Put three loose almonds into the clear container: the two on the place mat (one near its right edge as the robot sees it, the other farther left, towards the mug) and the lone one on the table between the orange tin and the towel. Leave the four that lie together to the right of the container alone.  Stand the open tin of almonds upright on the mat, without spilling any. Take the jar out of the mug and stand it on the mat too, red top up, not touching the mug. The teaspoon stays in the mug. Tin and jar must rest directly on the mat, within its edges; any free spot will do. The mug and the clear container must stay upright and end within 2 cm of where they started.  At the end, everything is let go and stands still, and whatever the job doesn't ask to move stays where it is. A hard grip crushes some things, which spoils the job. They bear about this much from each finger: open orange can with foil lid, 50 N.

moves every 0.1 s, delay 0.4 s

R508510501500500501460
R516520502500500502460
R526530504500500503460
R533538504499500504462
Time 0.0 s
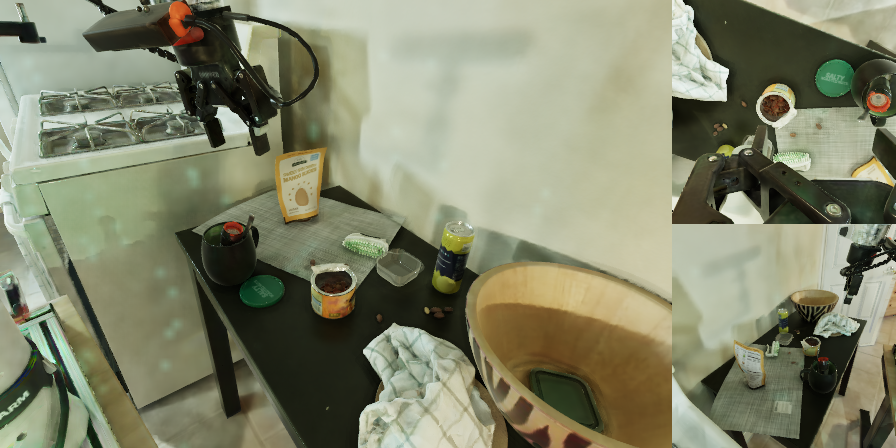C532 R471546367519598502421514559089e379465277

R537541503499500504472
R539542502498499503483
R541541503498499503493
R541539503498499503500
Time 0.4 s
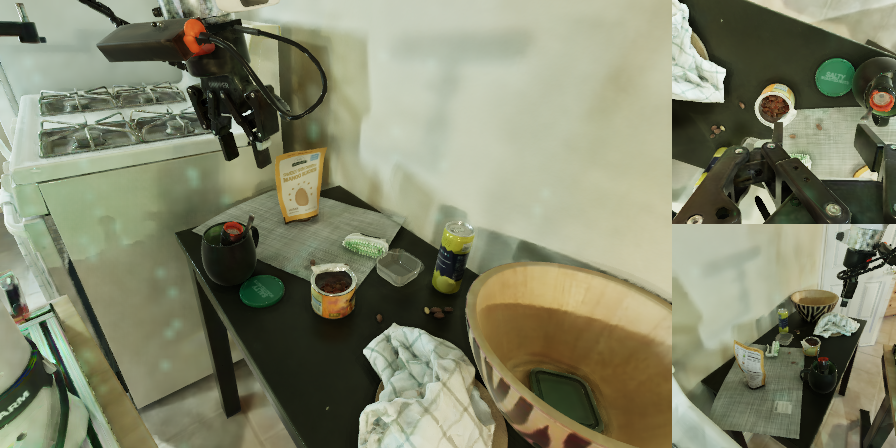C532 R474552368516599503421511560054e384462281

R542537504498499503500
R543537505498499502500
R544537505499499502500
R543538505499499502500
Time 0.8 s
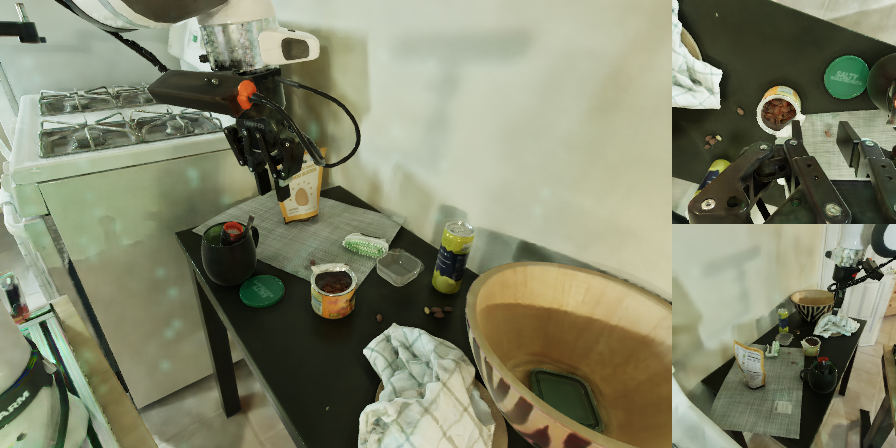C532 R483564369511599502421508561036e394457291

R543539505499499503500
R542540506499499503500
R540540507499499504500
R537539508500499504500
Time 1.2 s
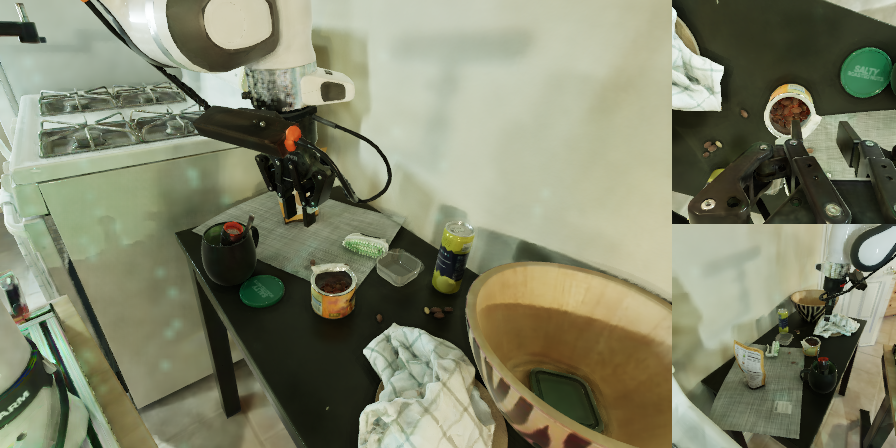C532 R492575370508600502421506561036e407454302

R534535508500499503500
R530529507501499502500
R523519505
R519515504501499501500
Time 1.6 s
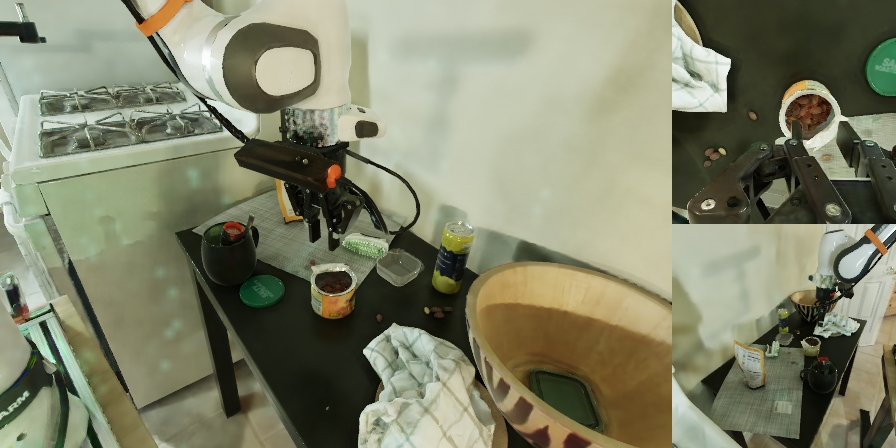C532 R501587371505600500421504561036e420454313

R516511504501500501500
R514510503
R514509503502500501500
R513509502
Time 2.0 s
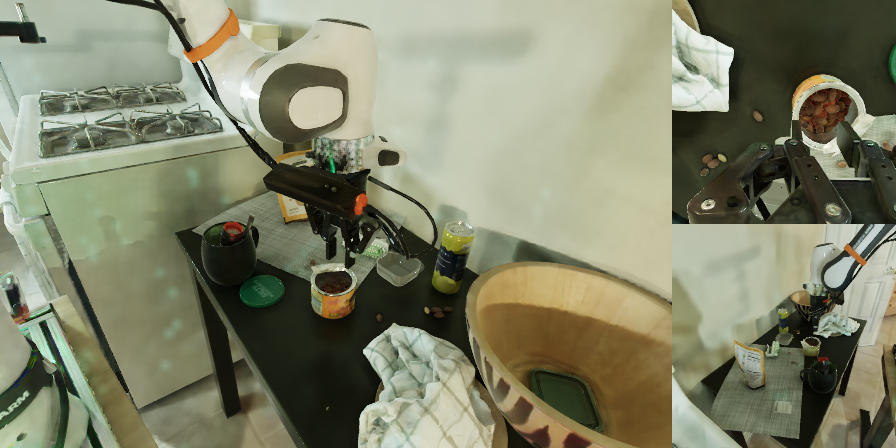C532 R507595372502600499421503561036e429457320

R513509502
R512508502502499501500
R512508502
R510505502
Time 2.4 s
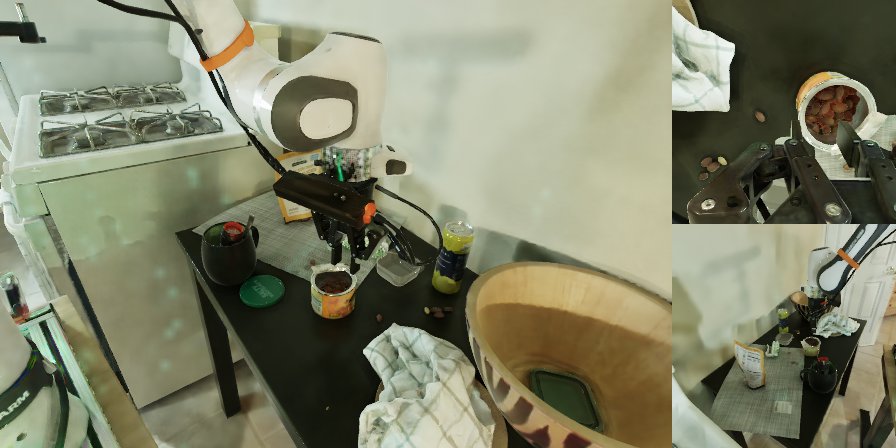C532 R509598373501600499421502561036e432458323

R509503502
R507501502
R507499502
R506498502
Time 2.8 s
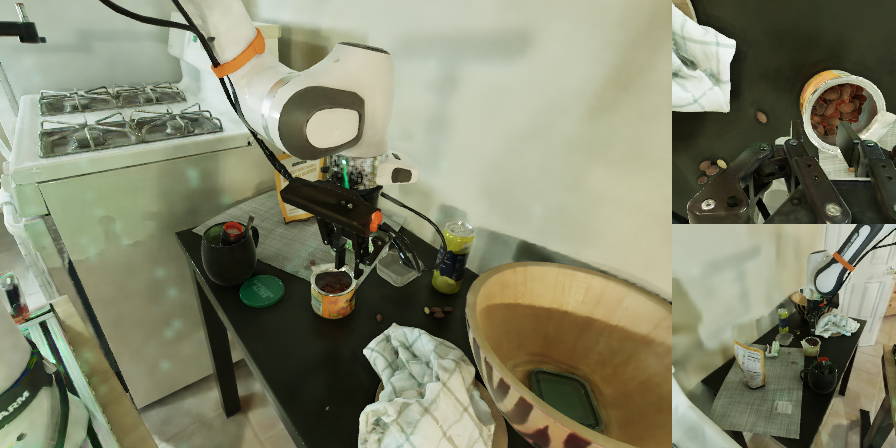C532 R511600373500600499421500561036e435459325

R506498502
R505499501
R503500501
hold
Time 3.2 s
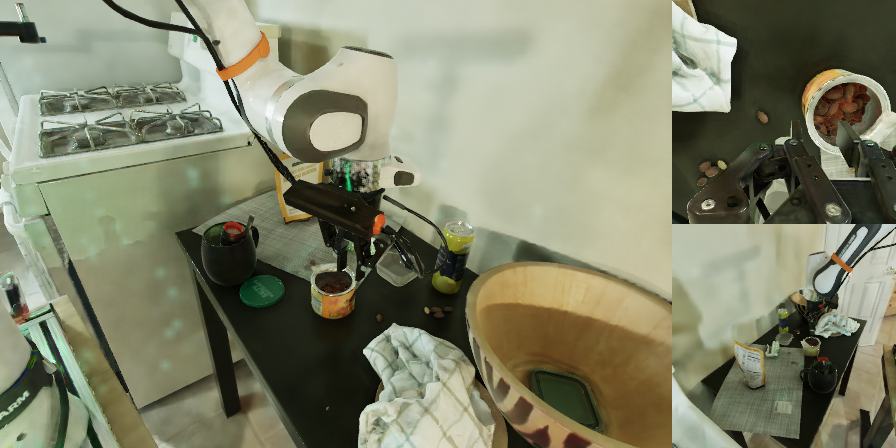C532 R511601373499600499421500561036e435460326

hold
hold
hold
hold
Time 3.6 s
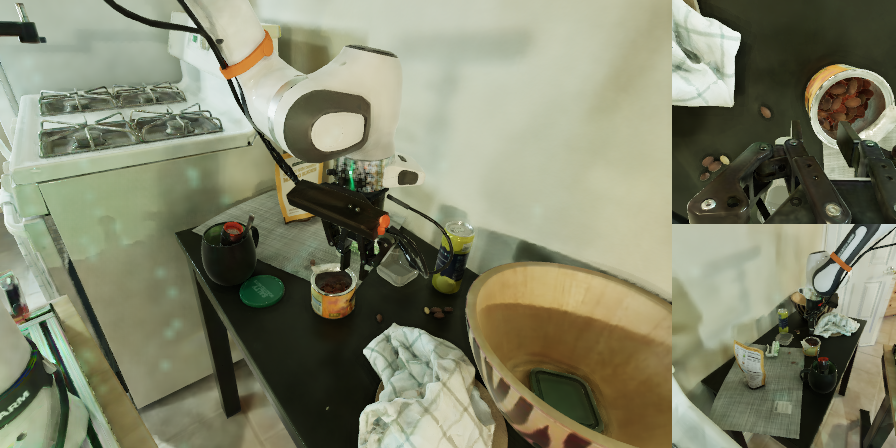C532 R513600373500600500420500561036e436460326

R498510499
R498519497
R498520496
R497523496
R496522496
R496519497
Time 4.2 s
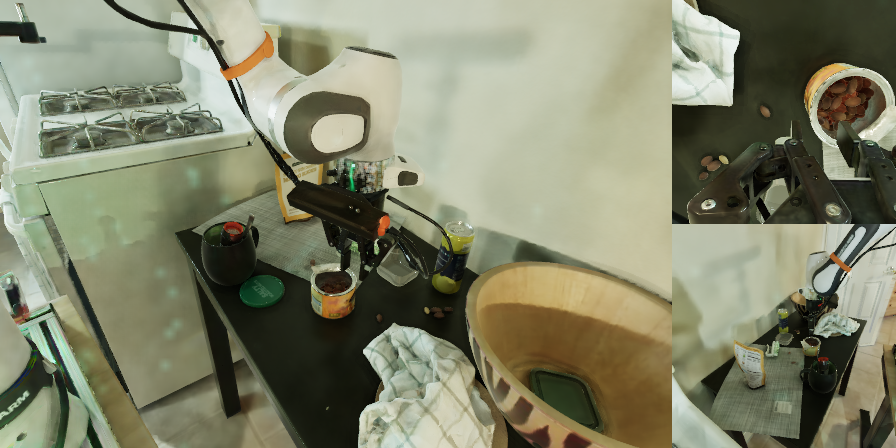C532 R513602373500600501420500560036e437460327

R496515497
R497513497
R497510498
R497510498
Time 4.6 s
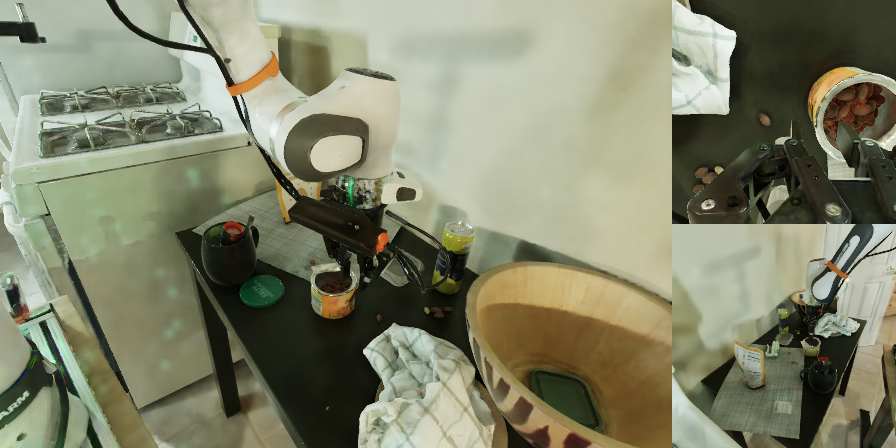C532 R513608373500600500420500561036e440462330

R497510498
R498510498
R498508498
R498505498
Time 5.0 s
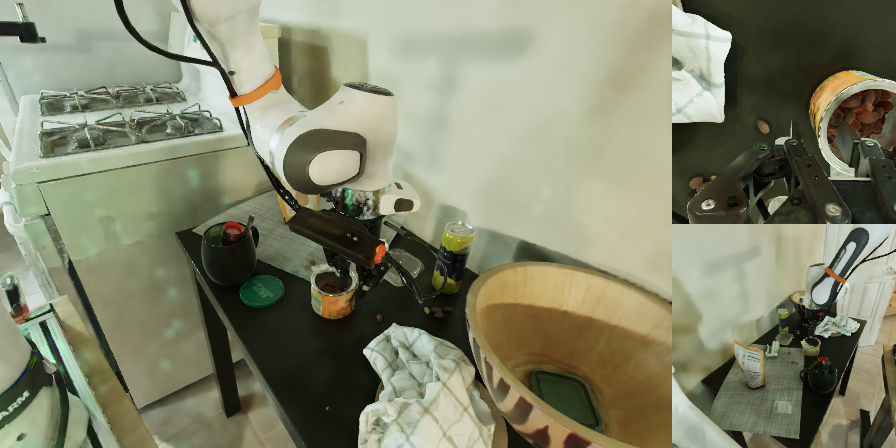C532 R513612373500600500420500561036e442464331

R498502498
R498500499500500500464
R498499499500500500464
R498499499500500500468
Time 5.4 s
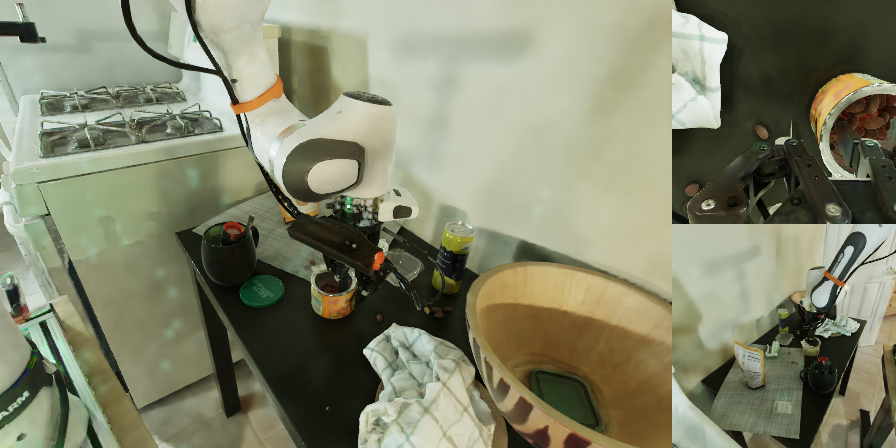C532 R512615373500600500420500561036e443465333

R499499499500500500479
R499499499500500500489
R498499499500500500495
R498499499500500500495
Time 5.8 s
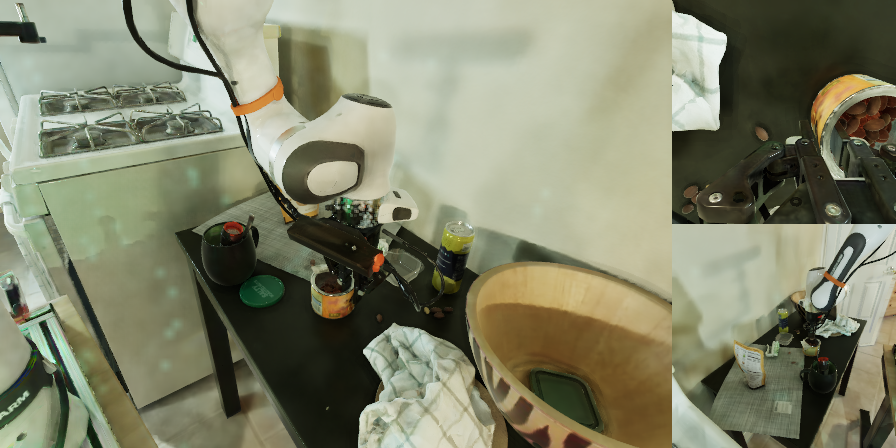C532 R512615373500600500420500561011e444465333

R498499499500500500495
R498499499
R498499499
R499499499
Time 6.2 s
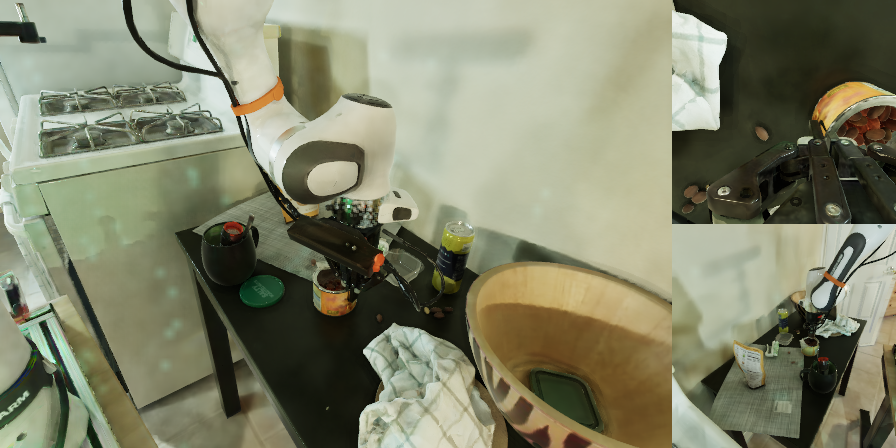C532 R512615373500600500420500561005e444465333

R499499499
R499499499
R499499499
R499499499
R499499499
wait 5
R499485502
R498472505
R488462519
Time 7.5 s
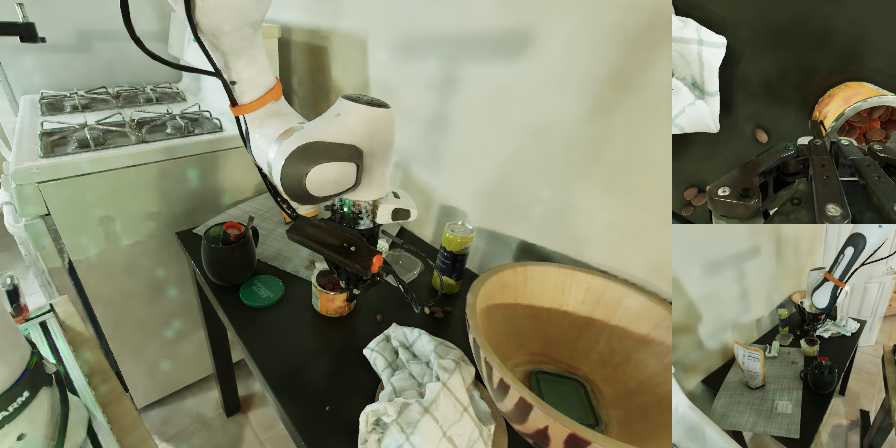C532 R512615372500600500421500561006e443464332

R477456533
R469466541
R465478545
R466490542
R477498527497501500495
R480501526497502500495
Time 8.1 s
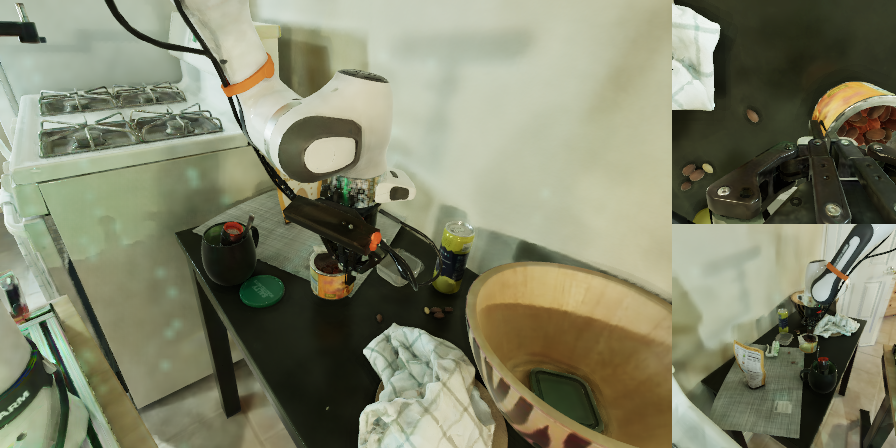C532 R509605380500600502420499560006e438462330

R481501528497502500495
R478501534497502500495
R484501529497501500495
R484500533497501500495
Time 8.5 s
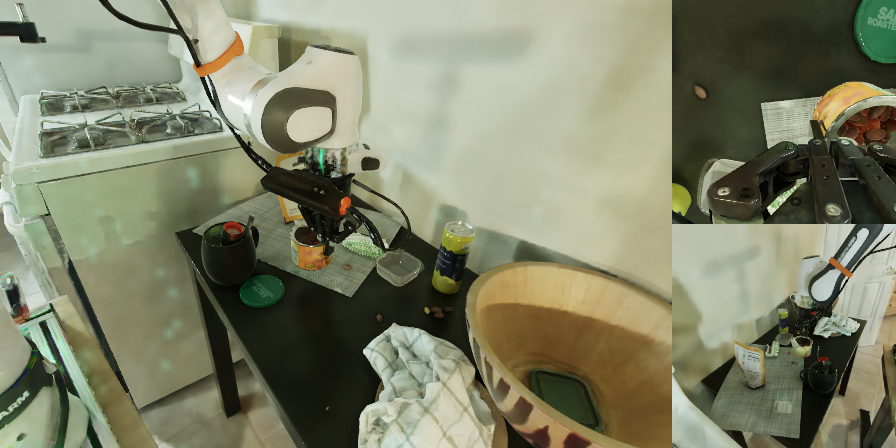C532 R499602391500600503419498559006e433460330

R485501536497502500495
R482501541496502500495
R488503533496502500495
R486505536496501500495
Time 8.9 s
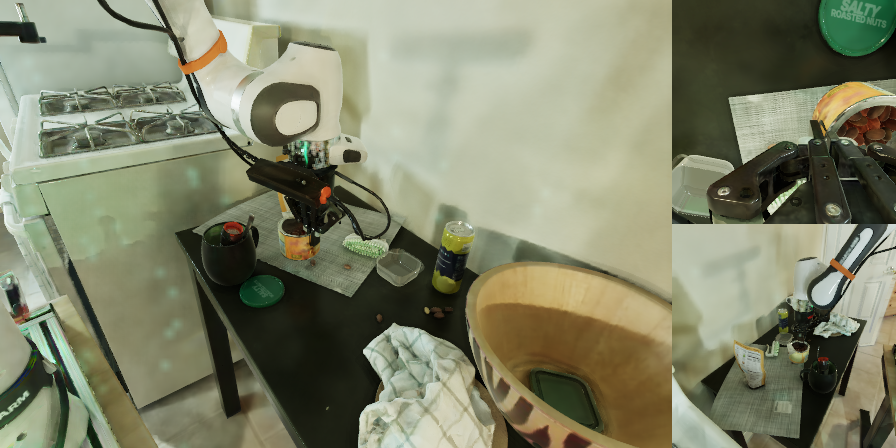C532 R492602399500600503419498559006e432460332

R486507538497502500495
R483508543497502500495
R488508535496502500495
R490516531496501500495
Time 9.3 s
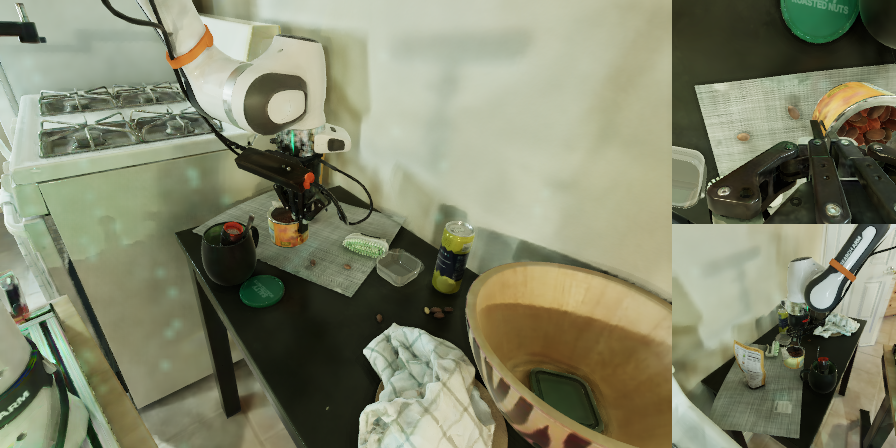C532 R486600408500600503420498559006e430461334

R494522526496501500495
R496526523496502500495
R497525522497502499495
R500524519497502499495
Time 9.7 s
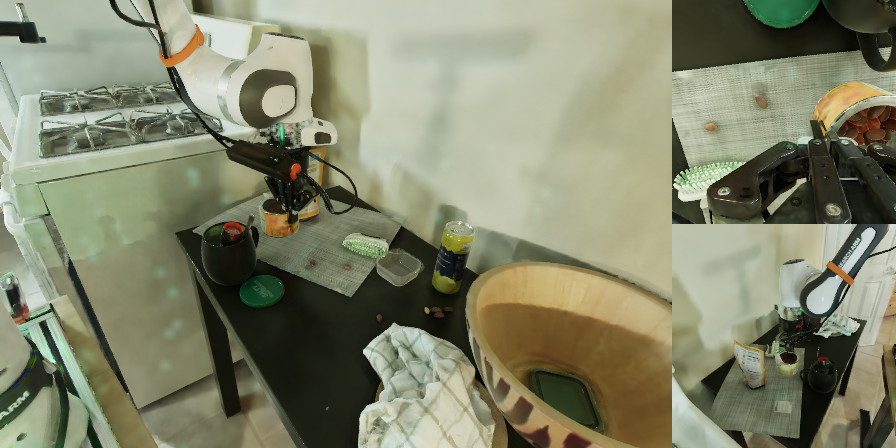C532 R480601417499600503420498559006e431462338

R503523516
R505521513
R506519511
R506516511
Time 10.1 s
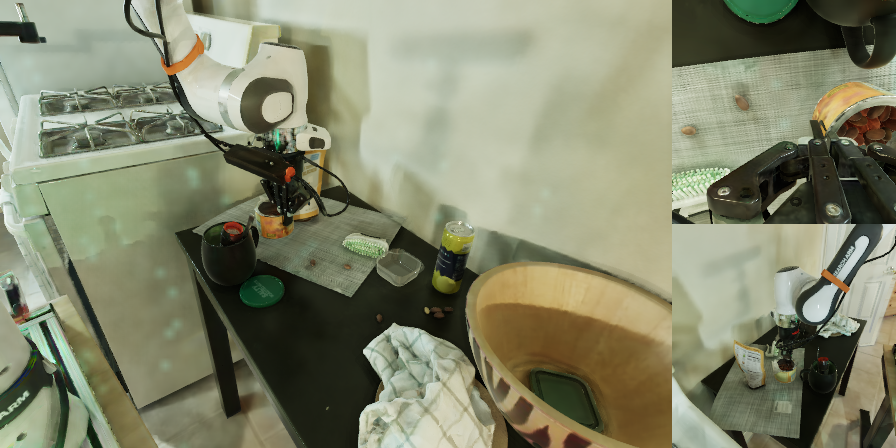C532 R477606420498600501420498560006e432465342

R506515510
R506515510
R506516510
R506515510
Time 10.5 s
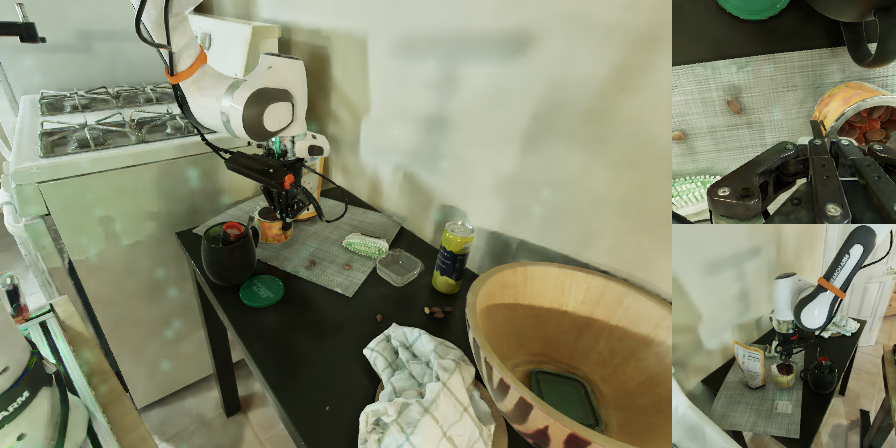C532 R477610421498600501420498560006e433466345

R506513510
R506510510
R505508510
R505508509
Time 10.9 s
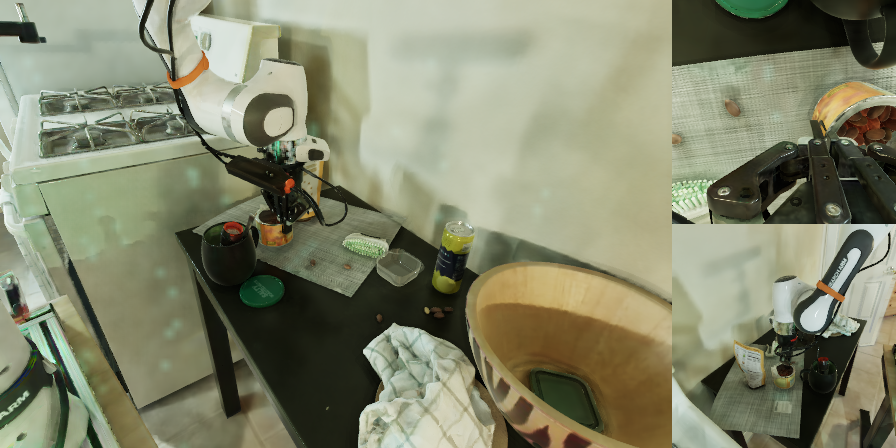C532 R477612421498600501420498560006e434467346

R504507508
R503506505
R503504503
R503501500
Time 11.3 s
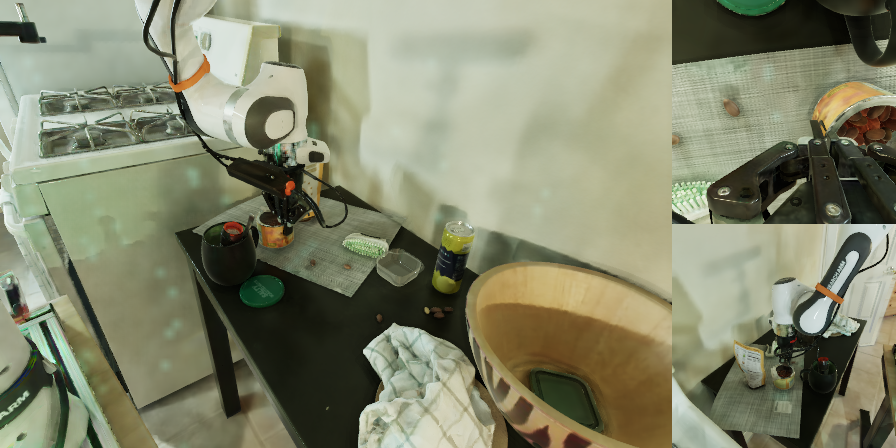C532 R477613422499600501420499560006e435468347

R502500498
R500500497
R500500497
R499500497
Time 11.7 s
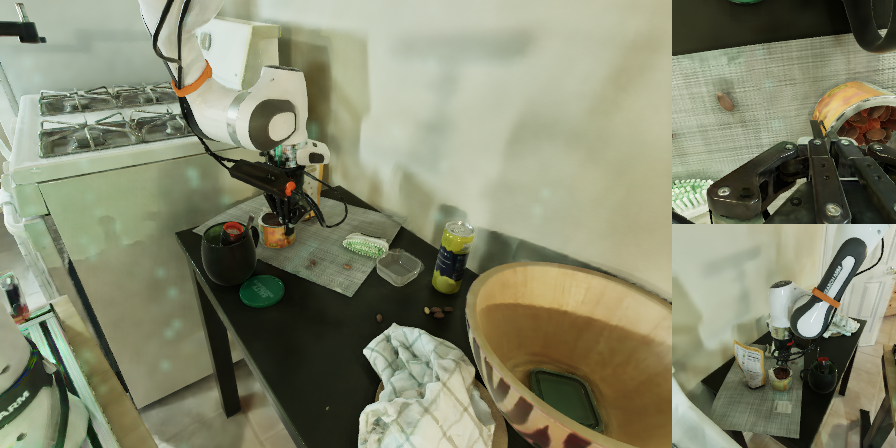C532 R478614424500600500421500561006e435470349

R499500497
R499500498
R499500498
R499500498
R499500498
R499500498
R499500498
R499500498
R499500498
R499500498
R499500498
R499500498
R499500498
R499500498500499500526
R499500498500499500526
R499499498500499500523
R500498501501500500513
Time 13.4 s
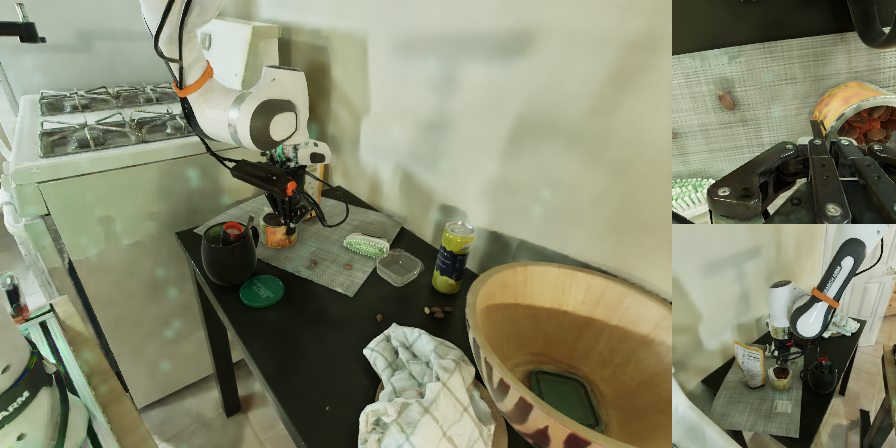C532 R478614424500600500421500561005e435470349

R501497502
R501496503
R501496503
R501497503
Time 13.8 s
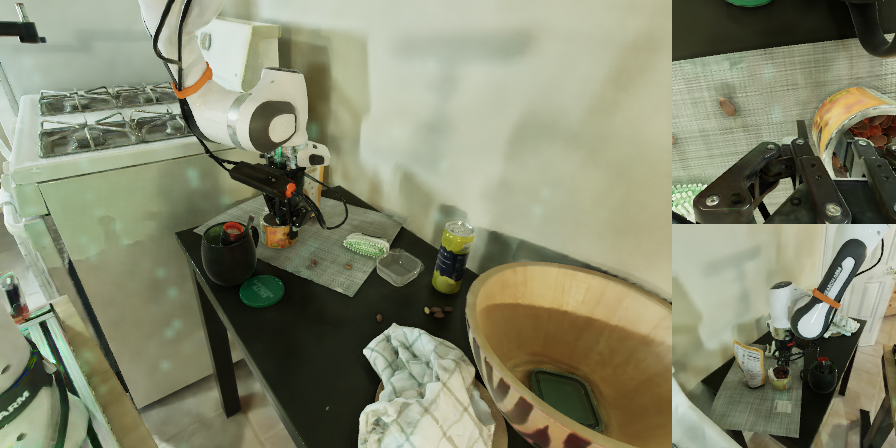C532 R478615423499600499421500561031e435470349

R501497502
R500498502
hold
hold
R500494500
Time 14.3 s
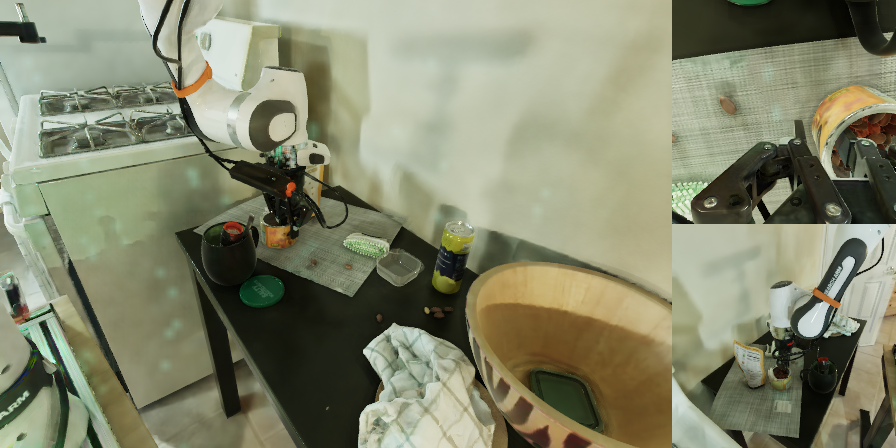C532 R478615423500600499421500561031e435470349

R499487500
R499475500500499500500
R499466498
R503462490499495501500
R509462483499492501500
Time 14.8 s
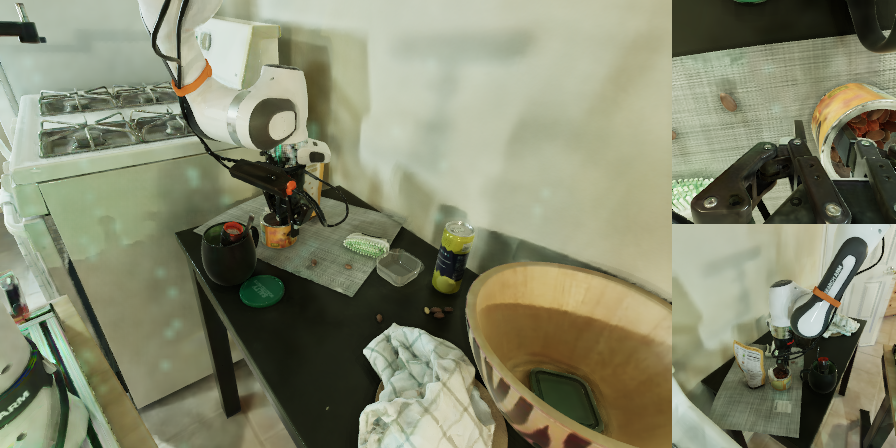C532 R478613424500600500420500561031e435469348

R516483475498487501500
R520505469498484501500
R516517472498486502500
R515528475498487502500
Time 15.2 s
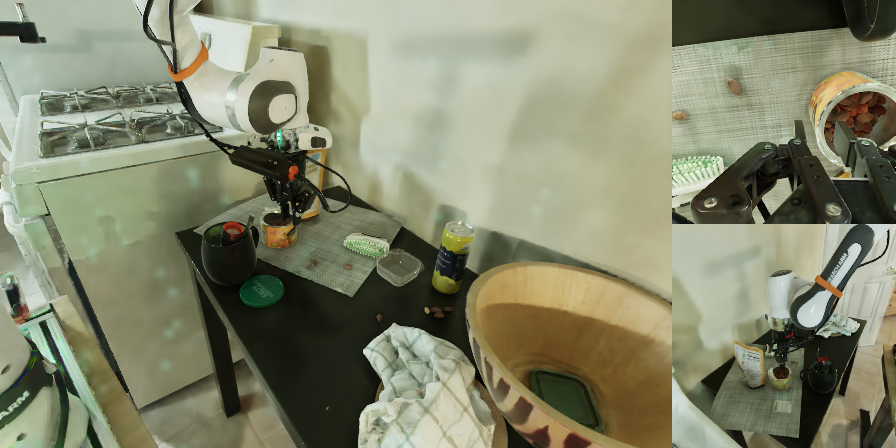C532 R480604424501600501418500557031e433466344

R515531482500489501500
R515532486500490501500
R513531489500492501500
R509524494500494501500
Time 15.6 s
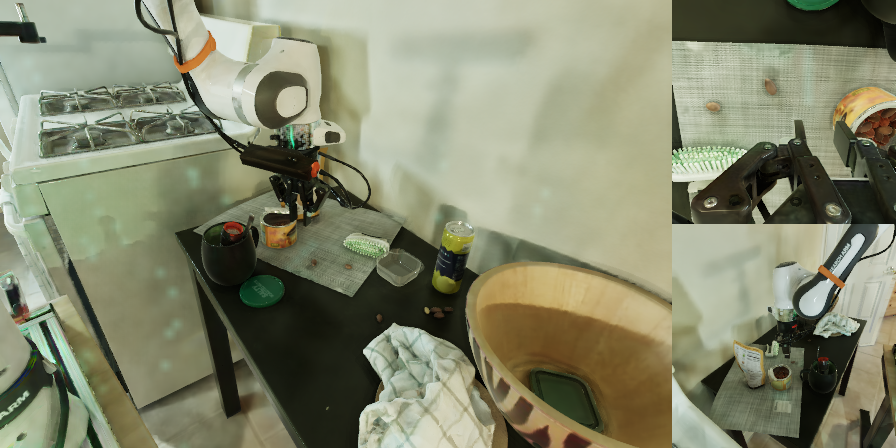C532 R486604415501600500411501545031e434465341

R507521498501494500500
R505518500501494500500
R505517500501495500500
R504517499500495501500
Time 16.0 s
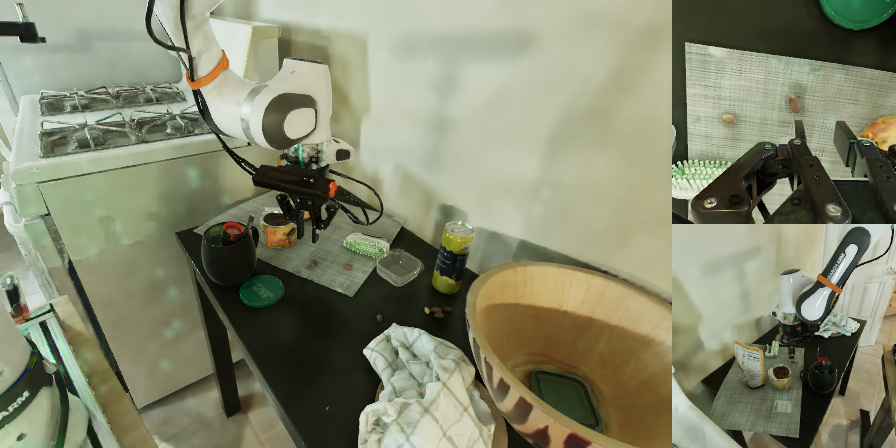C532 R491611410500600499407500537031e437466342

R504517499500495501500
R504517500500495501500
R504517501501496500500
R504515502501496500500
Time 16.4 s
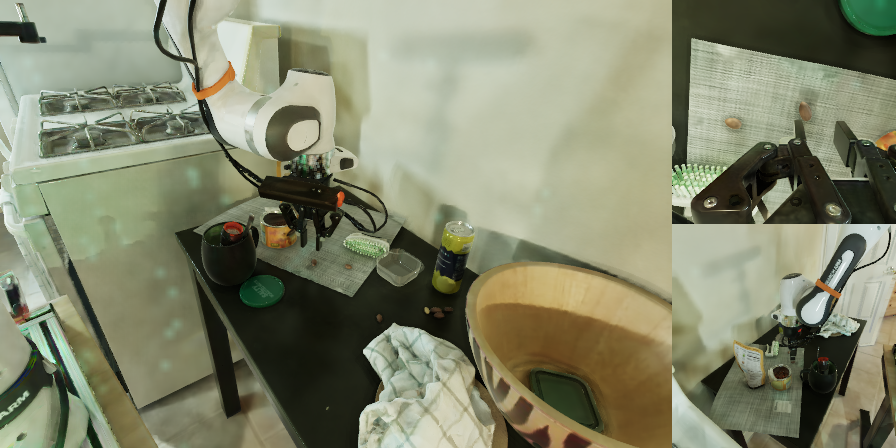C532 R492614409500600500405501531031e439468343

R503513502
R502510503
R501508503
R501507504
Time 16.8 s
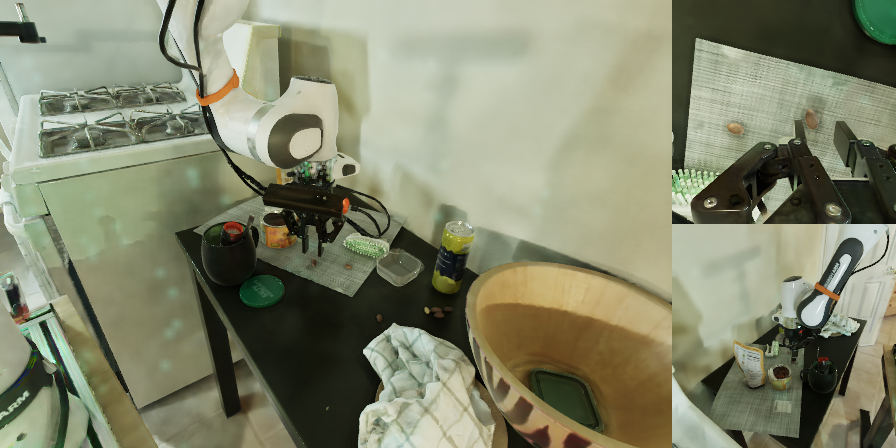C532 R493617408500600500404500527031e441469344

R500507504
R501507503
R502505502
R503503502
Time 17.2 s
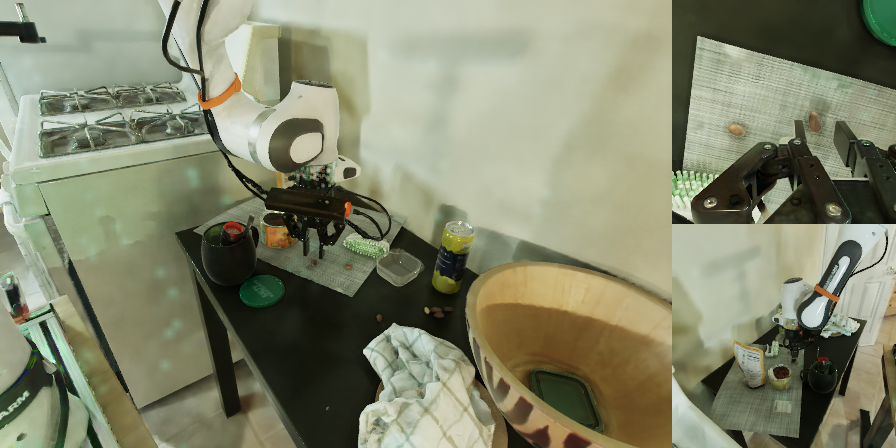C532 R493617408500600500403500526031e442470344

R503501502
R502499502
R501499502
hold
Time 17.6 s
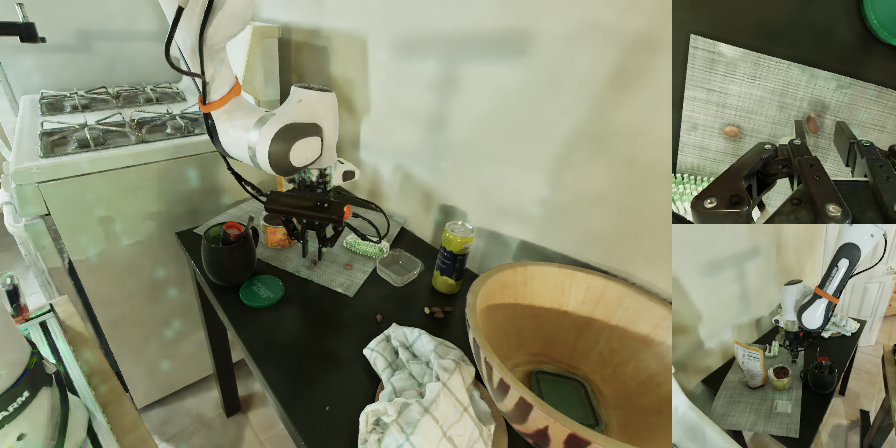C532 R493619408500600500403500526031e443470345

hold
hold
hold
hold
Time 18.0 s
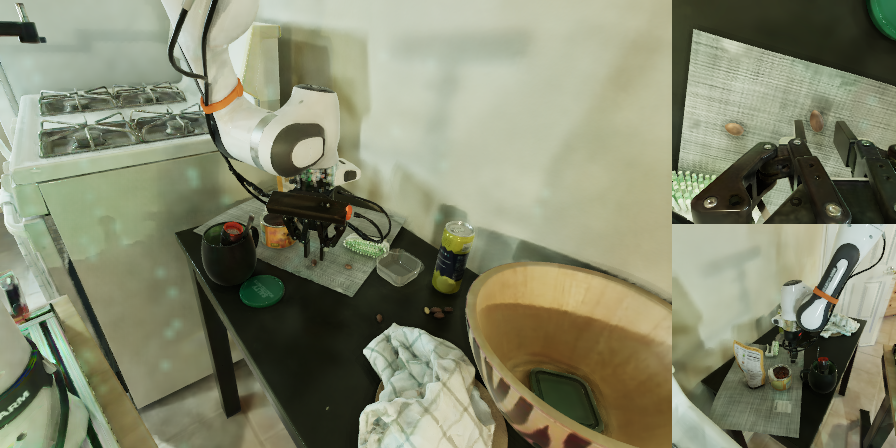C532 R494619409500600501403500525031e443471345

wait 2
R499502500499499500500
R499505501499497500500
R500508502499495501500
R500509503500495501500
R501509502500495501500
R502508501500496500500
R503509501
R503509501
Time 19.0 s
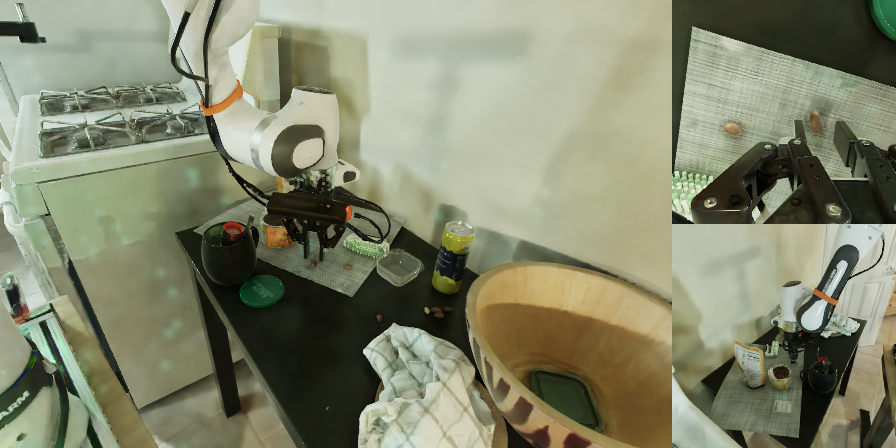C532 R493621409500600500403500523031e444471346

R502509501
R502509500
R502507501
R502507500
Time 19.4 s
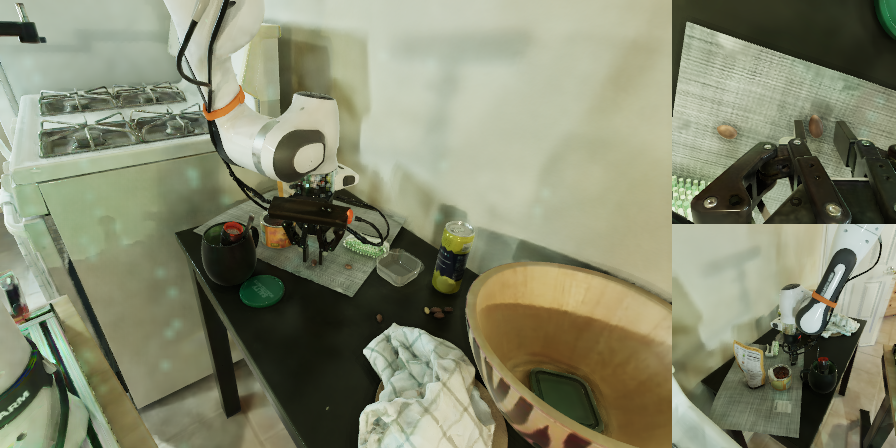C532 R493623409499600499402500521031e445473347

R500500500500500500500
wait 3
R500500500500500500469
R500500500500500500469
R500500499500500500473
R499501499500500500484
